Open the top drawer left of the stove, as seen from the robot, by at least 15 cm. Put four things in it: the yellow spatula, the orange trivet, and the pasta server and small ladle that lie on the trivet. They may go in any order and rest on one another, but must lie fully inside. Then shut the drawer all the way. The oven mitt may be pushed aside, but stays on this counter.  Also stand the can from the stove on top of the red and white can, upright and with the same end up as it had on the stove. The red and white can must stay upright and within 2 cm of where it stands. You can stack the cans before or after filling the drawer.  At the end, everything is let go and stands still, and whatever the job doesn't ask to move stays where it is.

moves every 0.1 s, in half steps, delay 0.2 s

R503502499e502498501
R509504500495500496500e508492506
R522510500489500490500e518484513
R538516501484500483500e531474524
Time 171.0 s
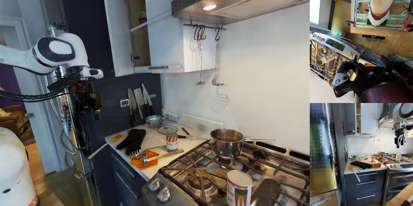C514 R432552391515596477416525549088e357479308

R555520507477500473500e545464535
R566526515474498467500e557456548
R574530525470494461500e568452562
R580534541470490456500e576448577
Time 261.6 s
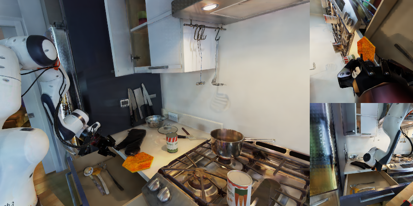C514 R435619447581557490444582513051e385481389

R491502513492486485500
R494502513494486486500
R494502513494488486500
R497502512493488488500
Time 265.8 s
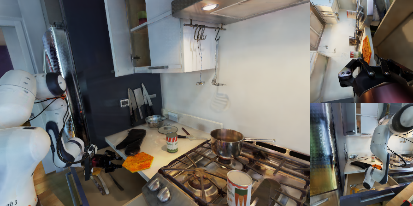C514 R442634446599512494488599497046e373512413

R529510505507498499500
R527514504507498499500
R527516504507498499500
R528518502506498501500
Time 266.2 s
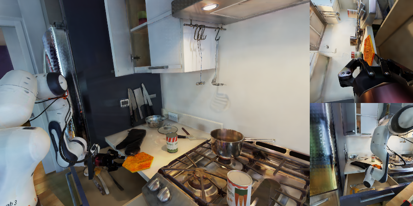C514 R446633447599511494489599497046e374512413

R528520502506498501500
R527520504506496501500
R521518503506496501500
R514518503506498501500
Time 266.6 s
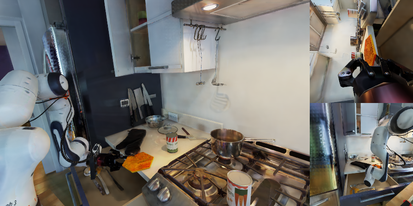C514 R449633447599510494490599498046e375512414

R510518503506498501500
R507518504505498503500
R507518504505498503500
R507516504506498501500
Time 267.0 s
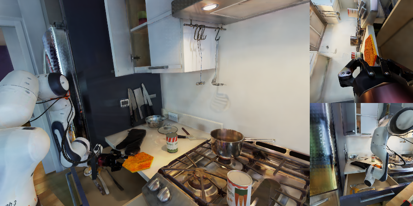C514 R450633447599510494490599498046e375513414

R507514504504498500460
R505510504504498500460
R500506504503498499460
R497500505501498498467
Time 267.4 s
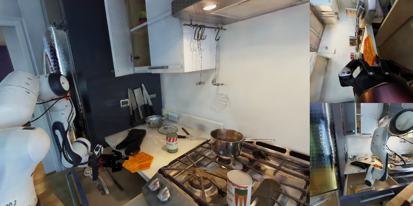C514 R451635446599511495489599500034e375514414

R496498503500498500476
R498496504500500500486
R499498502499500502491
R497500501499500502491
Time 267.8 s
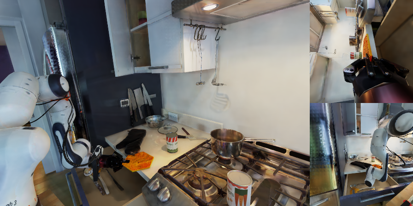C514 R451635447599510496490599501009e374514415

R497500501499500502492
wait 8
R494472499
R492446498
R479422492499510502492
R471402481498518499492
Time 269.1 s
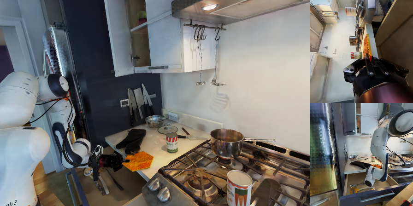C514 R450634448599511496489599501009e374512414

R460412463498534499492
R453426450497548496492
R449448441498554495492
R449464446496558494492
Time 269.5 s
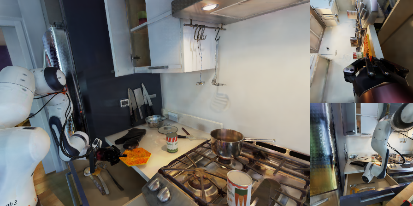C514 R445625448598515486485599503009e375506411

R450476447496560494492
R451482449494562495492
R451490449494562495492
R450498451494562495492
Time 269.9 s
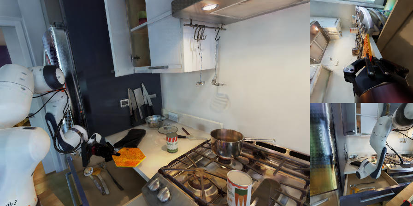C514 R437621442591517461485599508008e375505410

R449512450493562496492
R446522451494562499492
R453550455496554503492
R462572459498544504492
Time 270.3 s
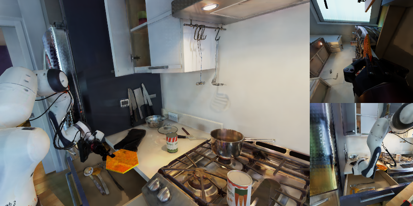C514 R430622438577520439486598513008e377510413

R469576463498536504492
R478586467501526503492
R484594470505520503492
R489602472509516504492e527558522
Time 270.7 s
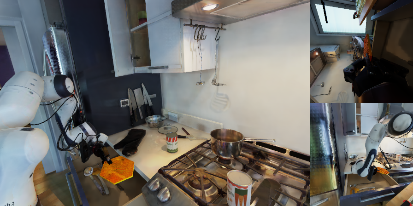C514 R427631435565525428482597518008e380516416

R488578474506514501492e523546518
R491578473506514501492
R493582474506512501492
R493594474508512502492
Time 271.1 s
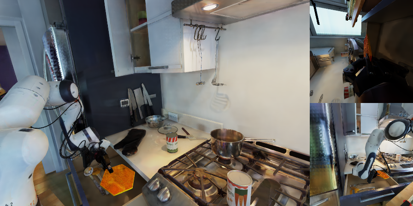C514 R427644434561532428478595523008e383522419

R492574471504512500492
R493572470503512499492
R492566471501510498492
R491562473499510497492
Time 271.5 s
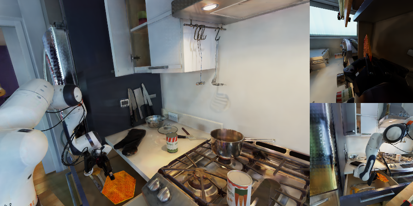C514 R427655433559538429474592528008e385527420

R491558473498510495492
R493552474496510494492
R493544474496510494492
R493532474496510494492
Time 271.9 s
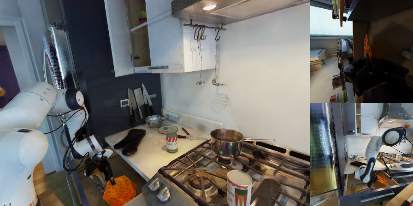C514 R427663433559540430473591530008e386531421

R493528474496512494492
R493524474496512494492
R494526472496510494492
R492528471496510494492
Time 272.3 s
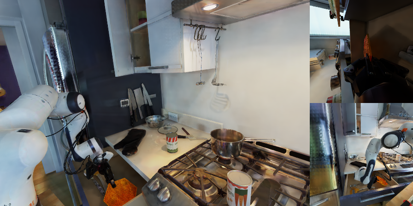C514 R428667434558541430473591530008e386535422

R491530469495510493492
R492524471495510493492
R492518471495510493492
R492512471495510493492
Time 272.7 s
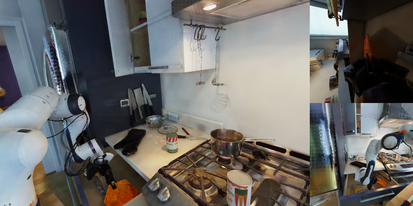C514 R428669434558541430473591530008e386537422

R492506471495510493492
R493504470495512493492
R494502472495510493492
R495500478495508496492
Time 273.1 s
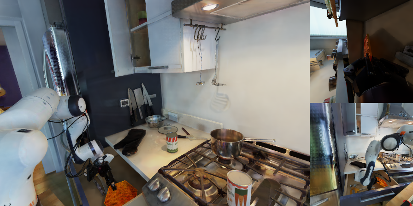C514 R427671433558540429474592531008e386539422

R497498488497504496492
R497496496
R499494502
R498494504
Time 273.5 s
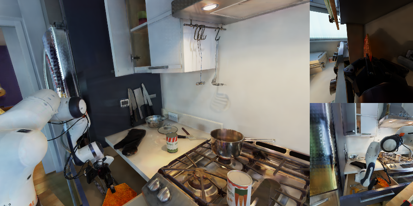C514 R427671430556538426477593530008e386541422

hold
hold
hold
hold
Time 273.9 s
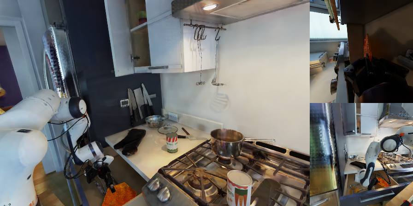C514 R426671430556538426477593530008e386541422

R501498498500500500532
R501498498500500500532
R501498498500500500531
R501498498500500500521
R500498500500500500512
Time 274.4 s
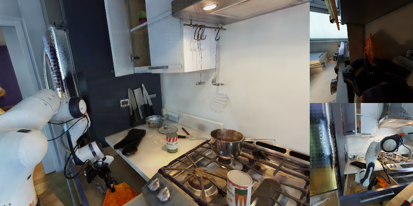C514 R426671430556537426477593530028e386541422

hold
hold
hold
hold
